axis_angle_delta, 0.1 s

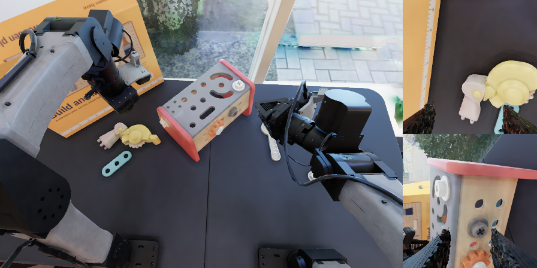R 360 -121 167, 69 55 -47, -26 -42 -87, 35. L 384 257 141, 11 17 -98, -61 -77 -20, 58. Camera 97 5 614, 39 5 -92, 5 -100 -3

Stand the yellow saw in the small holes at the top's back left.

right position: 0.0 0.0 0.0; rotation: -0.03 -0.99 0.11 0.1; gripper: 3.6
left position: -2.3 2.4 -1.4; rotation: 0.28 0.88 -0.38 5.5
